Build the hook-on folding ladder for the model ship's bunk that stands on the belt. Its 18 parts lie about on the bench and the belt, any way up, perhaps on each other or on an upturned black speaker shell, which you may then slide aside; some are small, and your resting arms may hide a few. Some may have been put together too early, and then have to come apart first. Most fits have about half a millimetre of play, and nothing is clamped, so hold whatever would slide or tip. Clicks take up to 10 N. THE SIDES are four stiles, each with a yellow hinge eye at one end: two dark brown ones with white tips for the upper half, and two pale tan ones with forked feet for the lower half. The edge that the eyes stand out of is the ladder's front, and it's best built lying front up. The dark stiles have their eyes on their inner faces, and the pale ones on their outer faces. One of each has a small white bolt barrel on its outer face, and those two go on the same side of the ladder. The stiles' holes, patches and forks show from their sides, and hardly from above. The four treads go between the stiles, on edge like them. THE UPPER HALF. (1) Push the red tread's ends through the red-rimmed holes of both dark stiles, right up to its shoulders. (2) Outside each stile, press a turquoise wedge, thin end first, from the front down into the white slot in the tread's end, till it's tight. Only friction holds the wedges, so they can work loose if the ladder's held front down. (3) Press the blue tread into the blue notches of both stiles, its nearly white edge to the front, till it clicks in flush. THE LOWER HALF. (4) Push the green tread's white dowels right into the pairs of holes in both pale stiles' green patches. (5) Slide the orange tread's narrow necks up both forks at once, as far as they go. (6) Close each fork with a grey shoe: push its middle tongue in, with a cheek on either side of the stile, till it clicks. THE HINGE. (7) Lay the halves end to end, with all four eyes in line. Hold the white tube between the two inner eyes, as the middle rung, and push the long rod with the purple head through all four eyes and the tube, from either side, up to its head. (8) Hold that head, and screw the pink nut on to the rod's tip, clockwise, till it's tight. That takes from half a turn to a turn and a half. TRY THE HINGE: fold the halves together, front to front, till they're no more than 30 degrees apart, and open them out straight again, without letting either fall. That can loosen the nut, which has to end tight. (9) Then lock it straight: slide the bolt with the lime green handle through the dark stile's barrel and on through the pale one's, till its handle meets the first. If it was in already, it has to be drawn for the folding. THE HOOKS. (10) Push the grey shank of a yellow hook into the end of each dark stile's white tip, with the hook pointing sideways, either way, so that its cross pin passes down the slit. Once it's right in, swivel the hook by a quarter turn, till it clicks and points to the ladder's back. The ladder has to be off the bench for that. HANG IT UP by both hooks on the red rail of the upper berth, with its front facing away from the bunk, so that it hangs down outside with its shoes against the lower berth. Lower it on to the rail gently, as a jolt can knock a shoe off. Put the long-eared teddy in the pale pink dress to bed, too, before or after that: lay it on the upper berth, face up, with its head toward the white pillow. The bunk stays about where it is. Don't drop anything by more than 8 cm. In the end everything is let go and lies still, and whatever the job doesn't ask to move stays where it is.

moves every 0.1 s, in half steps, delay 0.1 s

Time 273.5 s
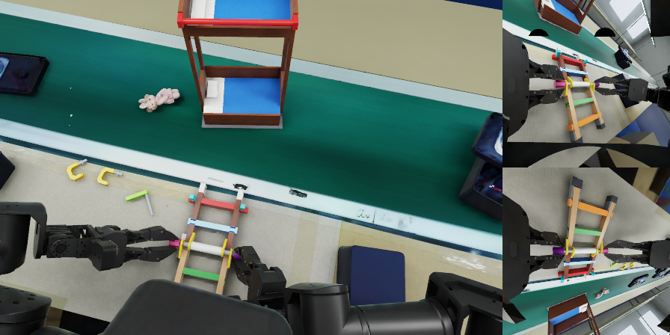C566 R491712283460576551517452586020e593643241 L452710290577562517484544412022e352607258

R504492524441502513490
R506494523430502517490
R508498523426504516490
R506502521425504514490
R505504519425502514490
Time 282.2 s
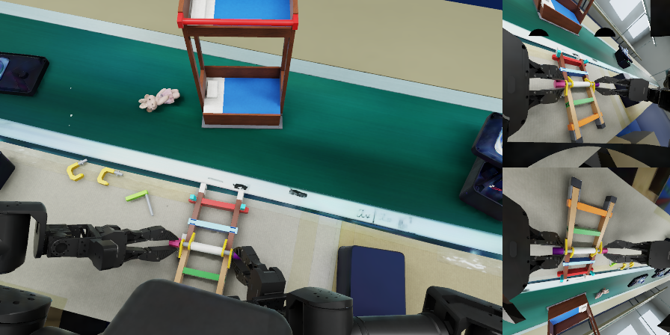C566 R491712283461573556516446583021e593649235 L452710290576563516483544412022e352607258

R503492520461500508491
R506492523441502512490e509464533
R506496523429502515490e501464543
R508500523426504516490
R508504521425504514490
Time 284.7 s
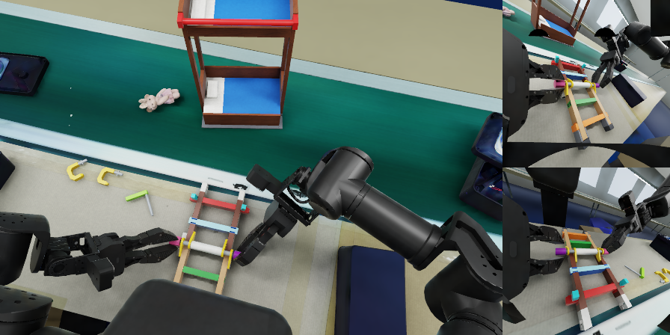C566 R492711280441568456516563576038e584640256 L452709290579555529486562423022e352608258

R502500491556500491500
R501500489555498489500
R500502492557498489500
R500502494557498489500e521520447
R500504492555500489500e517524448
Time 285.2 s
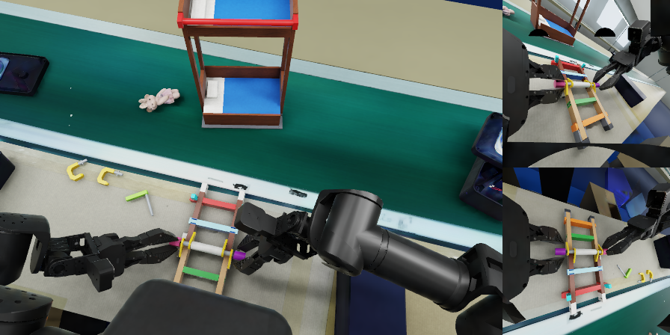C566 R492712281449586499520513597038e593642243 L452709290579554529486562423022e352608258

R497504490555500489500
R501508487553498488500
R501508487553498488500
R501508489553498488500
R499504490543498491500
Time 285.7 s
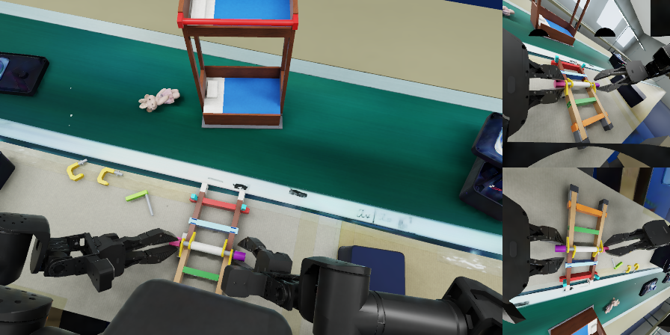C566 R493711284459579545519459589038e595646235 L452709290579554529486562423022e352608257

R502502493533498491500
R494502500517498495500
R485504498
R491498506502500499473
R499498504500502500473
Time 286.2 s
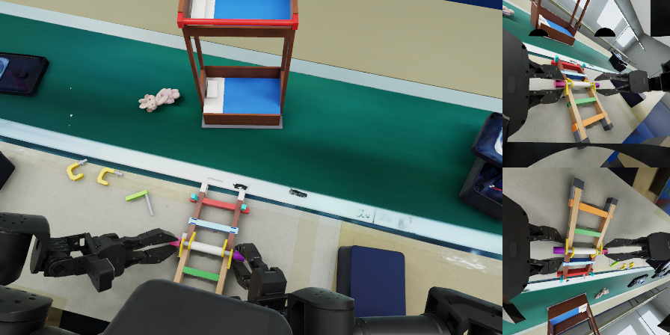C566 R491712283461573556516446583032e593649234 L452709290579555529486562423022e352608257

R501500502500502500480
R501500502500500500492
R501496510481500505492
R501492518461500510492
R506492521441502513490e510464530
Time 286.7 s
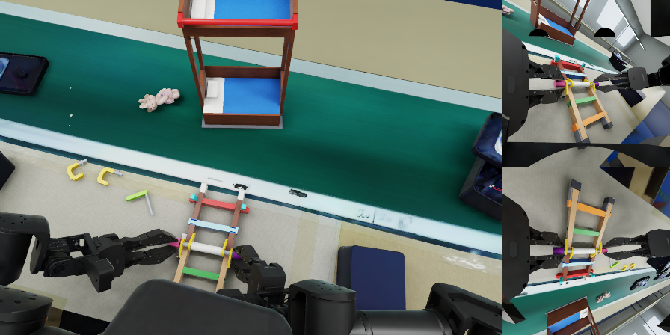C566 R491712283458580543517460590020e593647237 L452710290579555529485562423022e352608257

R506494523429504515490e501464543
R506498523426504516490
R506502521426504516490
R507506517423504514490
R504508514423502514490
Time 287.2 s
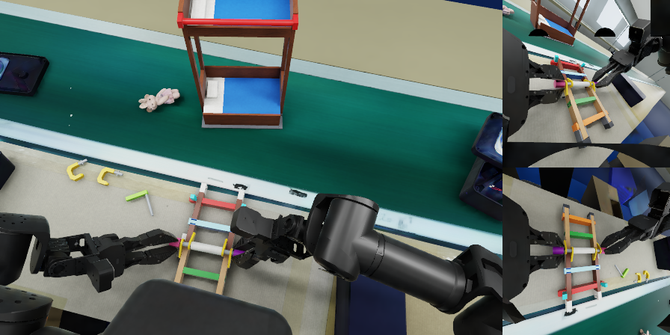C566 R490712282445582481517532593020e589642248 L452709290579555529485562423022e352608257

R503508510425502514490
R503510505424504512490
R501502498436502509490
R500494494448502508490
R499496496474502503490e469510515
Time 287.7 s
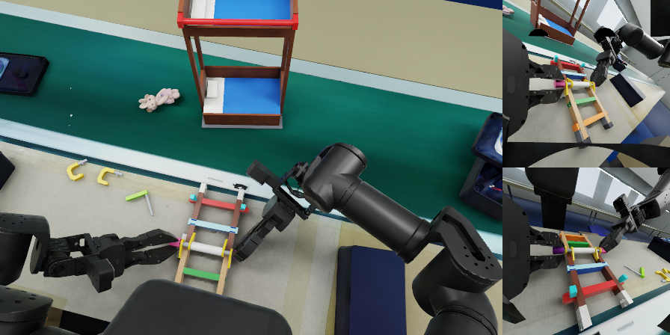C566 R491711281437549440511582556020e577641261 L452709290579554529485562423022e352608257

R498500499494500500490
hold
hold
hold
R499500498501500502519 L501498502488500501490
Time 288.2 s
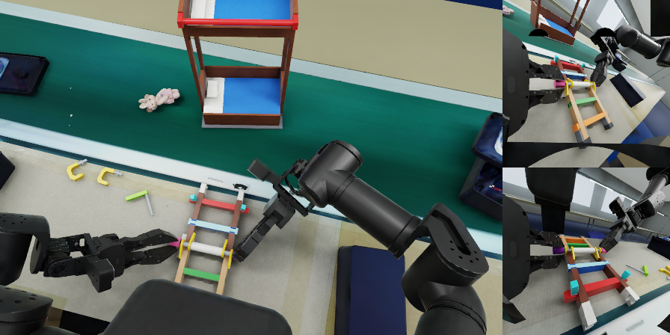C566 R491711281437547438511584553020e574642263 L452709290579555529485562423022e352608258

R501500498500500500519 L502496506476500504490
R508502500500500500515 L502496506474500505490
R515502500500500500506 L500500500474500505490
R514498496515502496500 L499500498486500504490
R508494492531502492500
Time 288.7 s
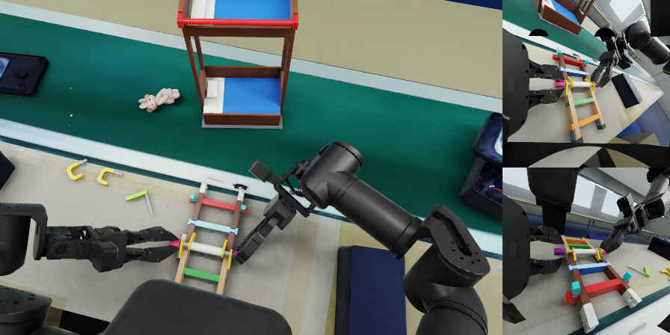C566 R492711280438551440512581557037e577642260 L452710290576562517484544411022e352607258

R501488489544500493500
R500494492554498492500
R500496492556498491500
R499500490555500489500
R499502490555500489500
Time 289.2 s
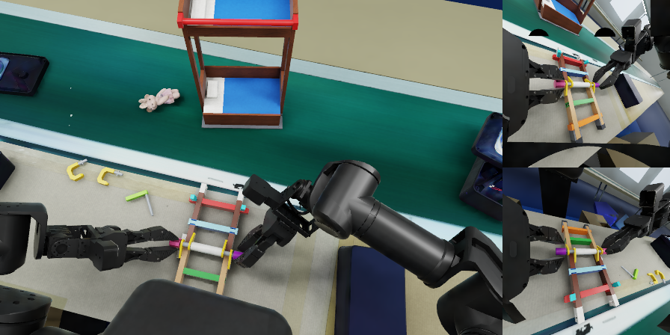C566 R492711281444578473518544588037e589642249 L452710290576562517484544412022e352607258

R499502488555498489500
R502504493555498489500
R502504491555498489500
R501506489555500489500
R498506484555498488500
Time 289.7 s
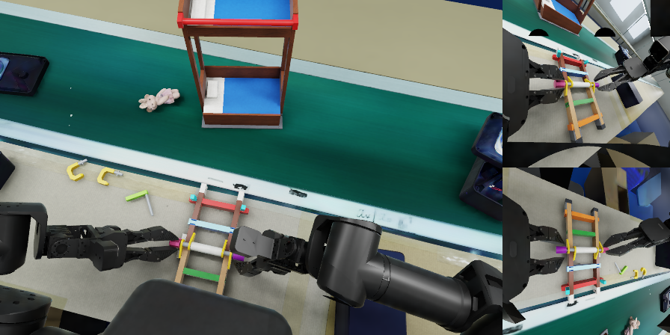C566 R493711283453586518521491597037e594644238 L452709290576562517484544412022e352607258

R498506486553498488500
R496506486553498488500
R502506491543498491500
R498504492531496492500
R494500502517498495500
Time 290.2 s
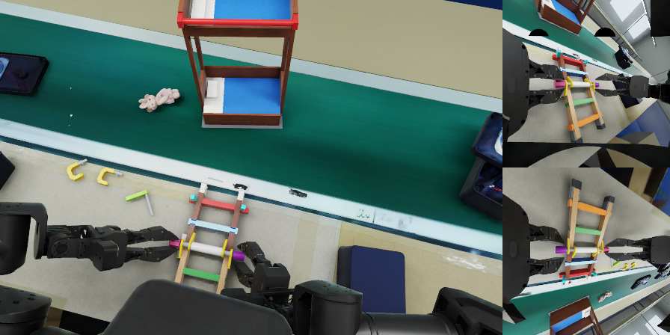C566 R493712284461574555517447583037e594648233 L452709290576562517484544412022e352607258

R485502498
R490498503500502500474
R499498502500502500474
R500500500501500502480
R500500500501500502492
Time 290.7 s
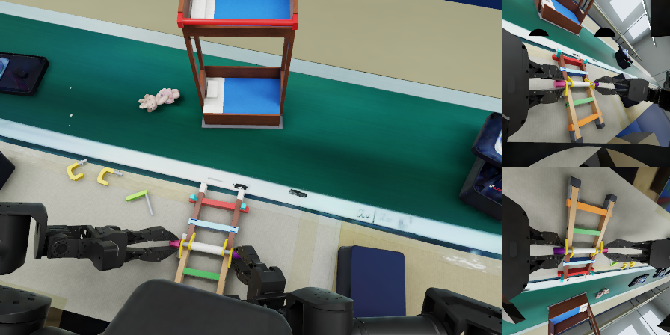C566 R491712283461573555517446583020e593650234 L452709290576563517484544412022e352607258

R503496510481500505492
R503492518461500508492
R504492524441502513490
R504494524429502515490e499468544
R506498521426504516490e490472554
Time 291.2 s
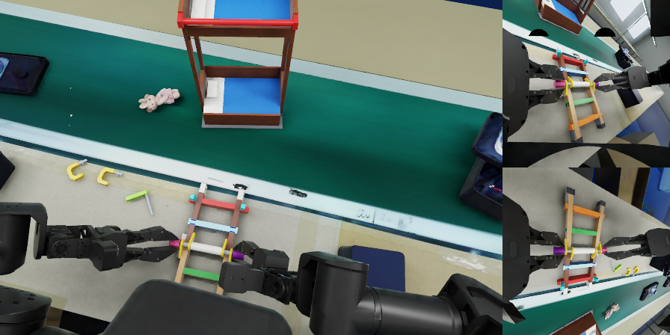C566 R491712283453586519518488598020e593646239 L452710290576563517484544412022e352607258

R506502521426504516490
R505506517426504516490
R504510515425504514490
R503510510423502514490
R502508506423502512490
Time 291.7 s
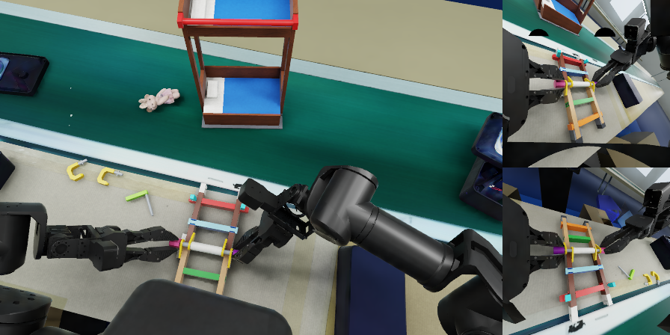C566 R490712282441569459514559580020e585642253 L452709290576563517484544412022e352607258

R502502499436502509490
R500496494450502507490
R501498496474502505490
hold
hold
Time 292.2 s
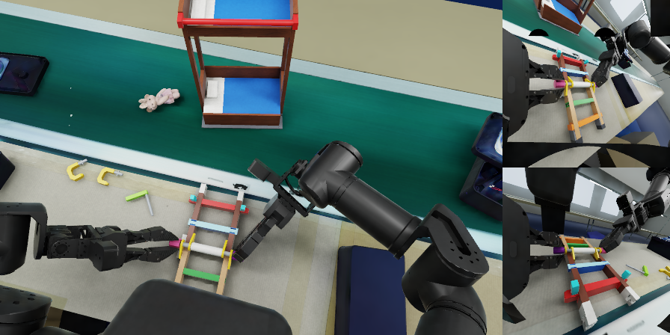C566 R490711281437547438510584553020e574642263 L452709290576563517484544412022e352607258

hold
R500498500500500500519
R500498500500500500519
R500500500500500500516
R500502500500500500506
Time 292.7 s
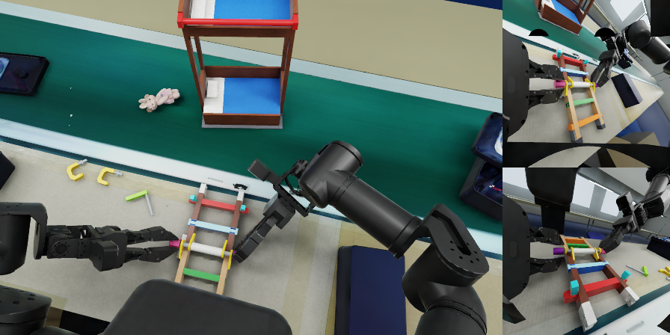C566 R490711281436546438510584553036e574642263 L452709290576563517484544412022e352607258

hold
hold
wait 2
R509500495
R520502490
R518498489515500496500
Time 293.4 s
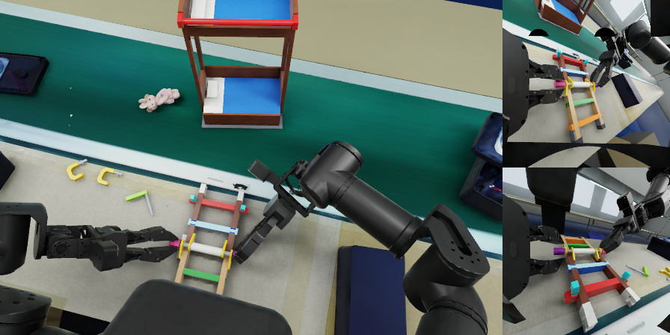C566 R492711280436546438510584553038e577642261 L452709290576563517484544412022e352607258

R511492487529502492500
R503486489544500493500
R502494491553500490500
R499496490555498489500
R501498489555498489500
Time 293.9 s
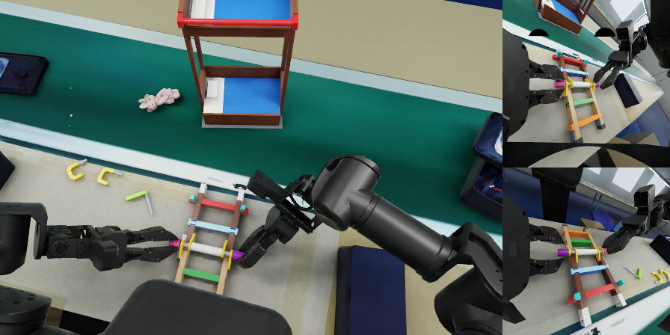C566 R493711279441570460517559579038e587641252 L452709290576563517484544412022e352607258

R502502491557500489500
R502504493557500487500
R502504491555498488500
R500504492555498489500
R501506489555498489500e513520449
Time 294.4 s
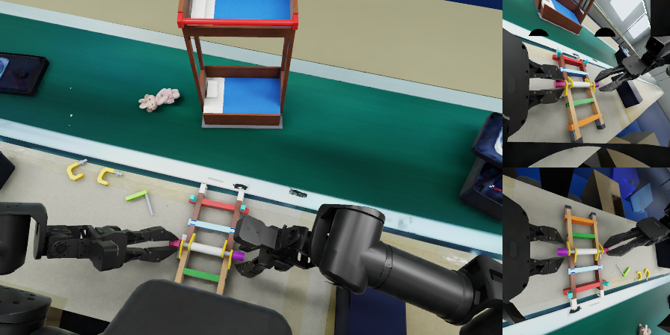C566 R493712281451587509521502598038e595643239 L452709290576563517484544412022e352607258

R498506486555498488500
R501506487555500488500
R498506486553498488500
R501506489541498489500
R500504494531498492500
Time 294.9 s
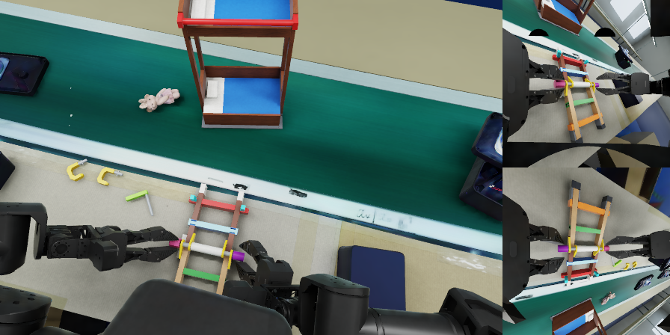C566 R494712282460577550519453586038e595648232 L452709290576563517484544412022e352607258

R494500502517498495500
R489504499
R493498506502500499473
R499498504502500499473
R502500501502500499480
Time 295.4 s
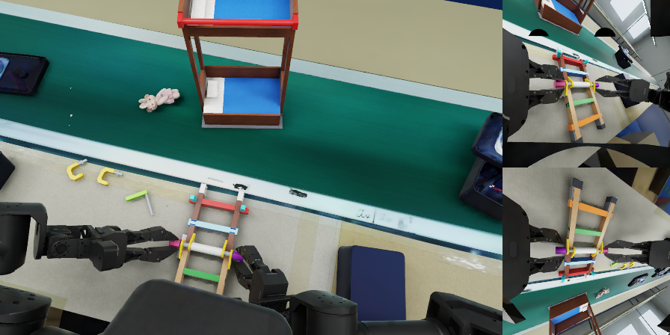C566 R492712282461573556517446583026e594650232 L452709290576563517484544412022e352607258

R503500503502500499492
R497500503500500500492 L502500501
R493498504500502500492
R495496512480502503490e497490521 L501500498504500499490
R499494519459500509490e508472529 L503502495508502498490
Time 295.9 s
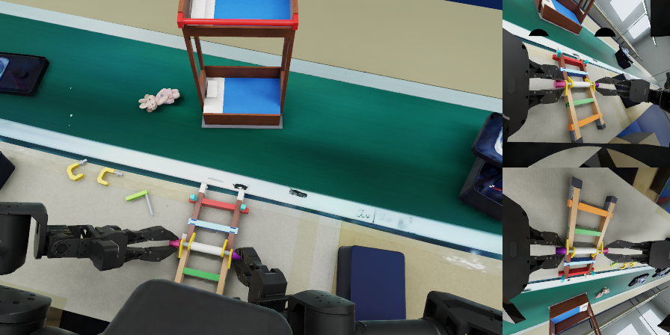C566 R492712283461576552518451585020e593649234 L452710290576562518484545412022e352607258

R500494523441500513490 L502502493512500497490
R501496520430502517490 L502502493514500496490
R501500520424504518490 L504502493514500496490
R501504518424504516490 L504502493514500496490
R500508515424504516490 L504502493514500496490
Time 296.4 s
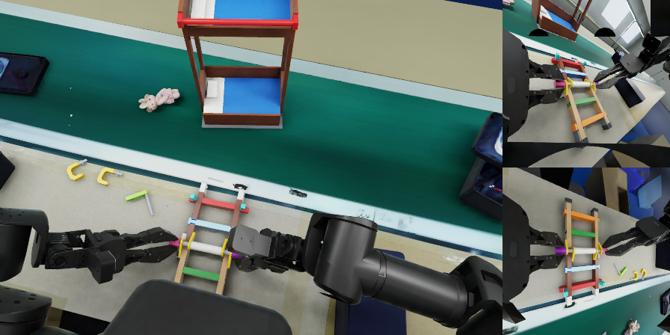C566 R491712282448585494518518597020e591643245 L452710290578557526485557419022e352607258

R501510512426504516490 L504502493514500496490
R500510508425502514490 L502502493514500496490
R499510502423502514490 L502502493514500496490
R497504497437502511490 L503500495512500497490
R495496491450500507490 L503500497508500498490
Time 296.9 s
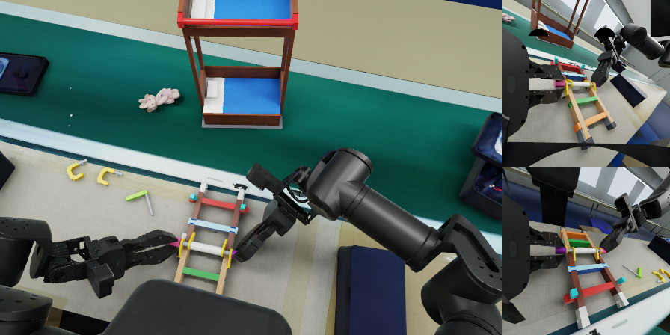C566 R491711281437554444512577562020e580642258 L452710290579551534487568428022e352608257

R496498493474500503490 L503500497
hold
hold
hold
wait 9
R498498501501498502519
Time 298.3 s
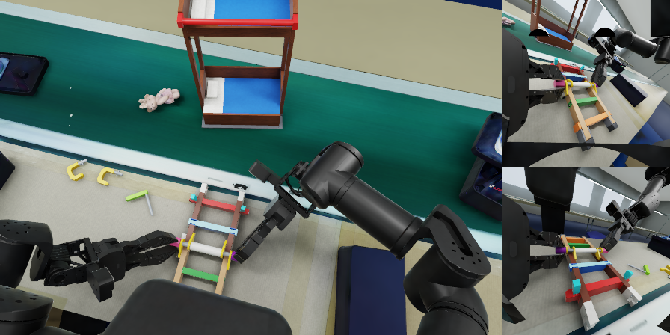C566 R491711280437547439512584553020e575642262 L452710290579550534487569429022e352609257

R498498501501498502519
R500500500502500499515
R504502501502502499506
R504500501
hold
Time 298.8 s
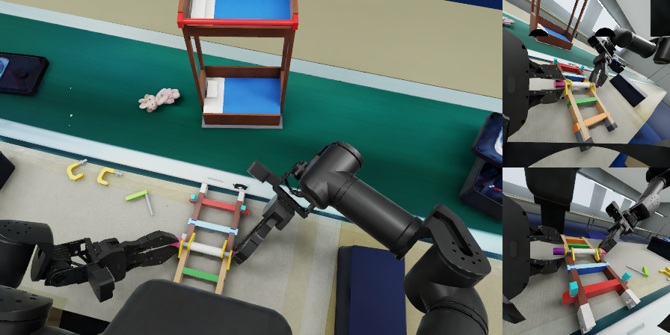C566 R490711280436547439511584553037e575642262 L453710290580550534487569429022e352609258

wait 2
R507502496
R513502494500504500500
R510496491514504496500
R505490488529502492500
R499486488543500491500
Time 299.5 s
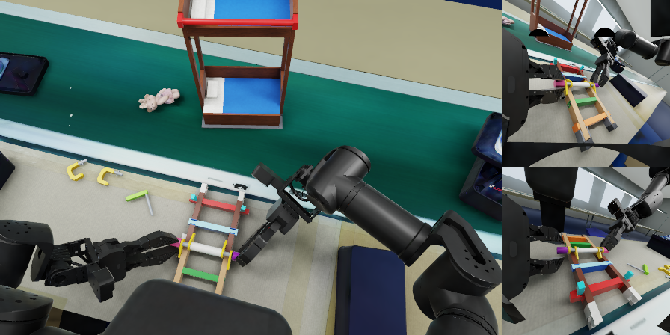C566 R492711279437555446515577562037e581642257 L453710290580550534487569429022e352609258

R497492490553500490500
R497494490555498489500
R499498490555498488500
R499500490555498488500
R499500488555498488500
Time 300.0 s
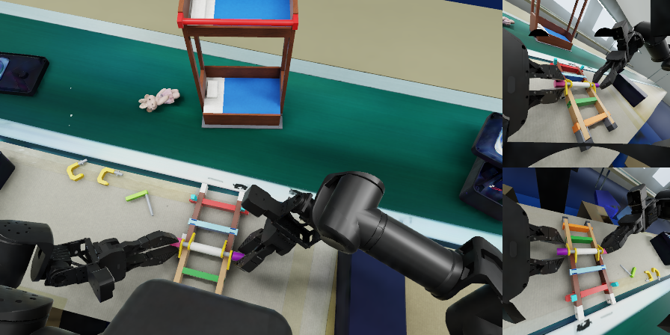C566 R492711279445581482522535591037e591642246 L453710290580550534487569429022e352609258

R500502492557498487500
R498504492557498487500
R499506488555498488500
R498506486553496488500
R498506486552496486500
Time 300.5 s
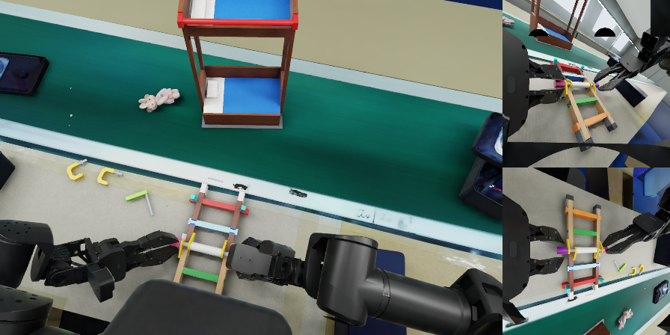C566 R493712281454586524523485596037e595645237 L453710290580550534487569429022e352609258

R499506488552498486500
R497502490543498489500
R496502493533496491500
R492500500517498495500
R485502498
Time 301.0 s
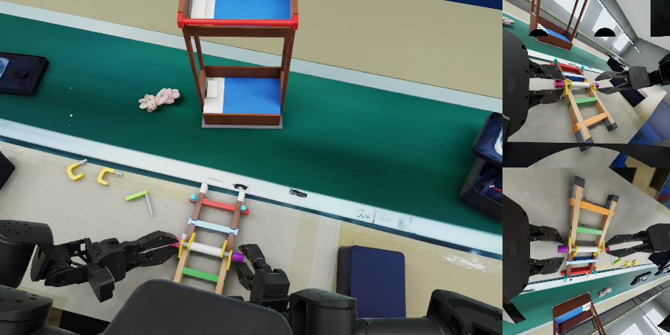C566 R493712282462574556519447582037e594649233 L453710290580550534487569429022e352609258

R488498503500500500474
R496498501500500500474
R500500500500500500480
R500500500500500500492
R497498503502500499492e499494513
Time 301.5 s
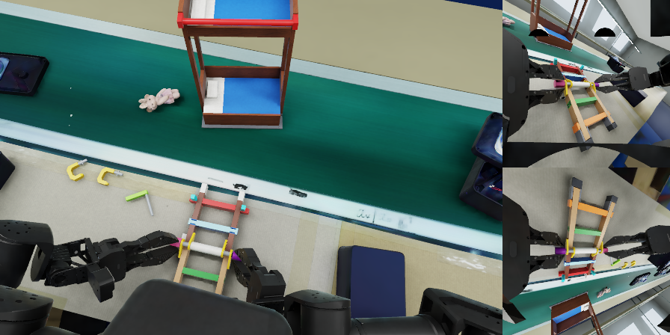C566 R492712282463573557519446582020e592650234 L453710290580550534487569429022e352609258

R495498503502500499492e496494518
R497496511481500505490 L502498499
R501492518459500511490
R504494522440500516490 L504498499
R504496522430502518490 L504498499
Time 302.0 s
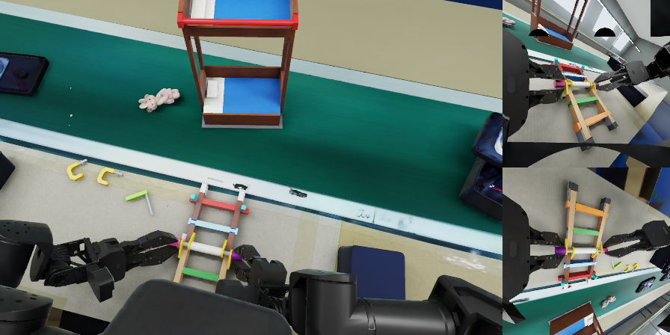C566 R491712282457584533520473594020e592646239 L452710290579550534487569429022e352609257

R504500522426504518490
R503504520426504516490
R502506516424504516490
R501510512424504516490
R500510508426504516490
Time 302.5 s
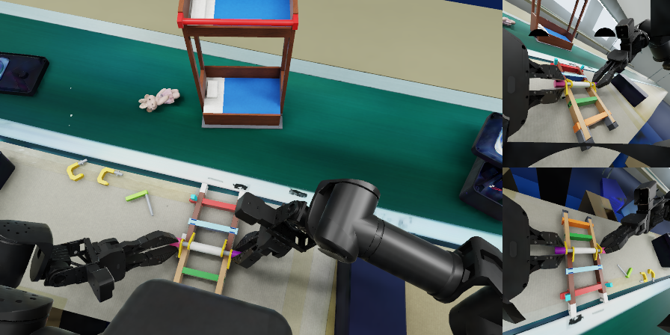C566 R491712281442576471518547587020e588641251 L453710290579550534487569429022e352609257

R499510504426502516490
R498502499437502513490
R496496493451502509490
R497498495474500505490
R498500499494498502490
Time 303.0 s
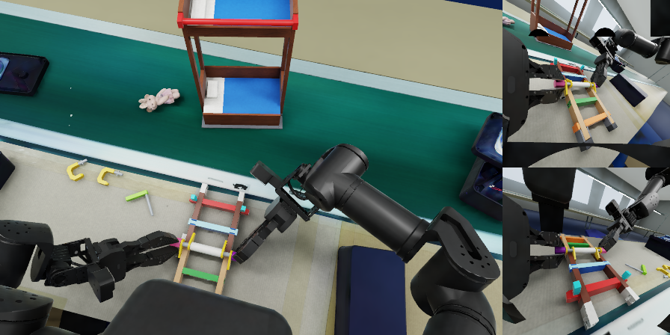C566 R491711280435548441512583554020e577641261 L453710290580550534487569429022e352609257

hold
R496498499
R496498499
R496498499
R496498499
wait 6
R498498499500500500519
R498498499500500500519
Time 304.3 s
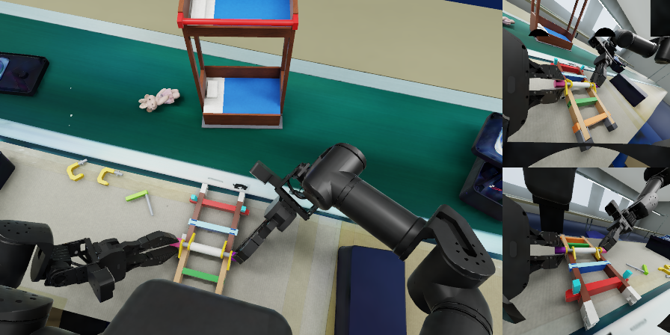C566 R490711280435547440512584553022e576641262 L453709290580550534487569429022e352609258

R500500500500500500515
R504502501499502498506
R502502501
hold
hold
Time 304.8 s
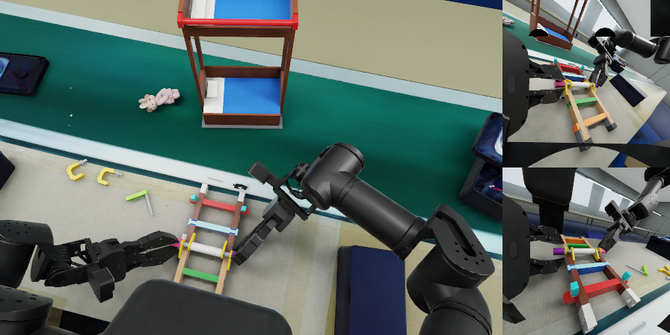C566 R490711280435547440512584553037e576641262 L453709290580550534487569429021e352609258

hold
R508500498
R515500494
R512494491514500498500
R505490488530500494500
R501488489543500491500
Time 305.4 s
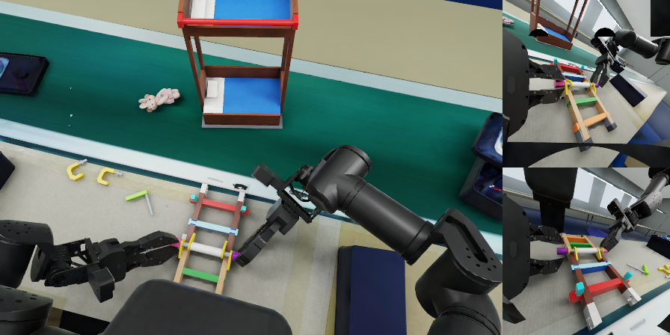C566 R492711279436555446515577562037e581641258 L453709290580550534487569429021e352609258

R497492490553498488500
R497496490555498489500
R497498490555498489500
R497500490555498488500
R497500488555498488500
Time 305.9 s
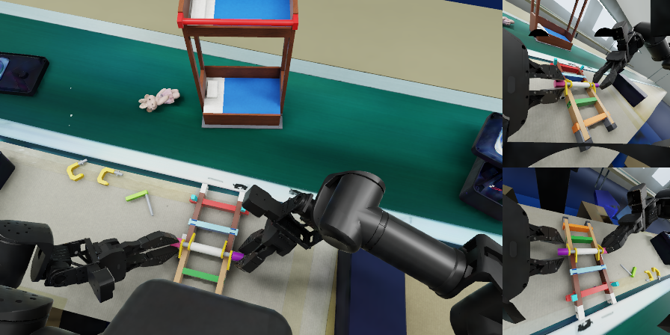C566 R492711279445582482522535591037e592641246 L453709290580550534487569429021e352609258

R497502490557498487500e518522450
R499504490557498487500e512526451
R495502489555496489500
R496506486553496488500
R497506488552498486500
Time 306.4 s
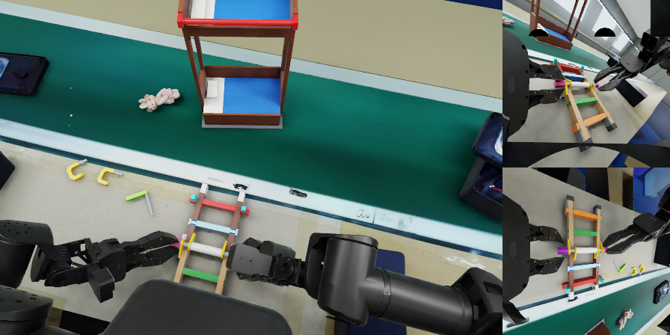C566 R493712281456585529523480595037e595645236 L453709290580550534487569429021e352609258

R494506487552498486500
R493502489543496491500
R494500491533496493500
R492498500517498495500
R482502496
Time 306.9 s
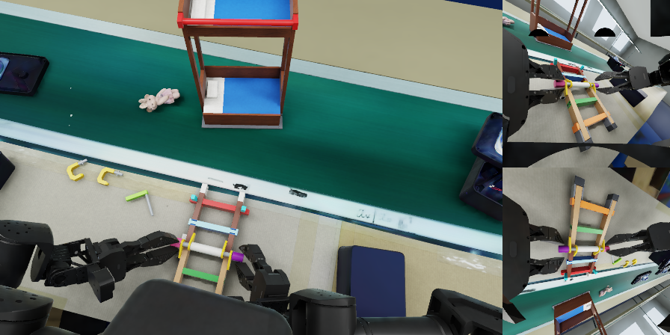C566 R493712282463573557519446582037e593649234 L453709290580550534487569429021e352609258

R486498502500498500474
R494498502500500500474e497494513
R498500501500500500480
R497498503502498501492
R497498503502500501492
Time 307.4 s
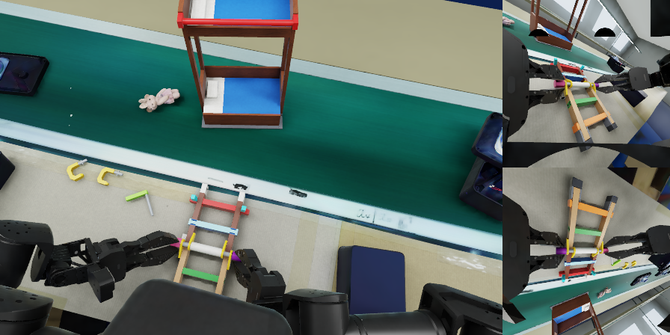C566 R492712282463573557519446582020e592650236 L453709290580550534487569429021e352609258

R494498502500500500492
R496494509483500505490
R500492516463500510490
R503492520444500515490e522452527
R503496520434502517490e516450535
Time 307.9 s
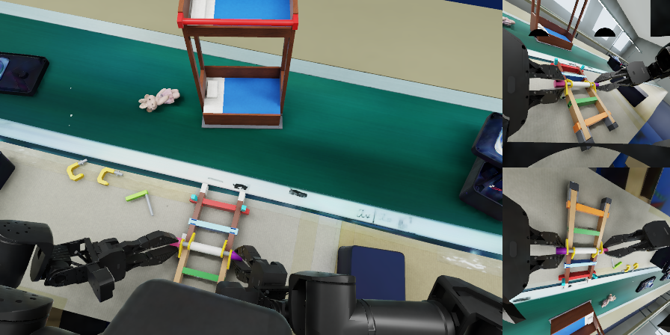C566 R491712282458584535520471593020e593646239 L453710290579550534487569429021e352609257

R503498520430504518490
R503502518430504518490
R502504514430504517490
R501504510431502514490
R498500501443502513490
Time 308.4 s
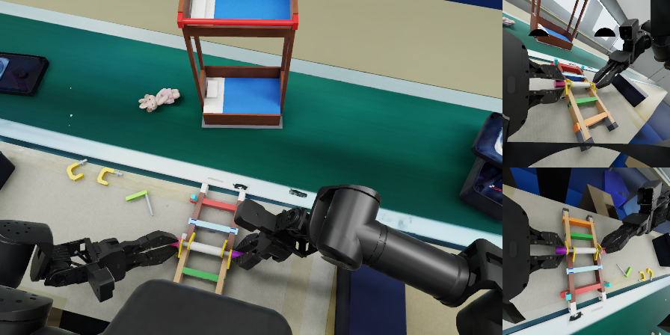C566 R491712281444580477520540590020e591640248 L453710290579550534487569429021e352609257

R496498493453502510490e470508529
R497498495476502504490
R496500499
R496500499
hold
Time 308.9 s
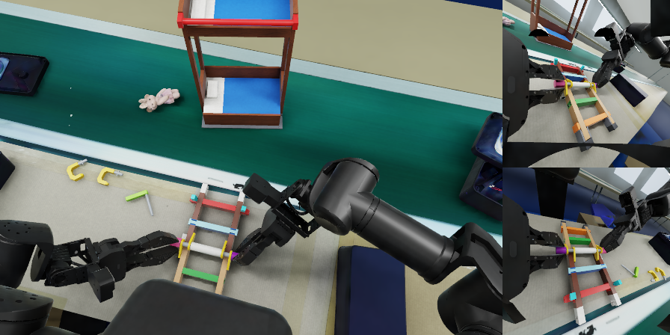C566 R491711280441571463519557580020e587640253 L453710290580550534487569429021e352609258

hold
hold
hold
R499502502489500505490
R500506506477500506490
R500506506465500509490
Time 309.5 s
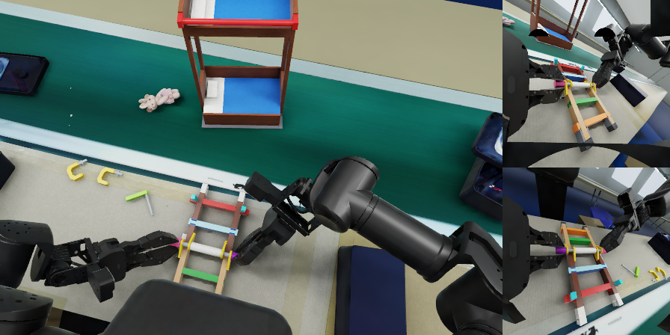C566 R491712280439566457517565574020e585640255 L453710290580550534487569429021e352609257

R499506504459500509490
R498500501465500507490
R497496497470500506490
R497498497485500504490
hold
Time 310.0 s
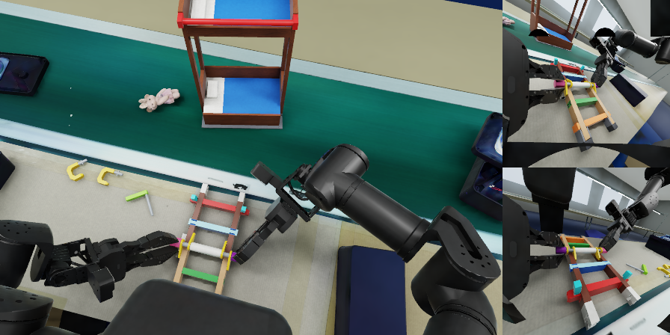C566 R491711279435547441513584553020e577641261 L453710290580550534487569429021e352609257

hold
hold
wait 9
R498498501500498500519
R498498501500498500519
R500498500502500499515
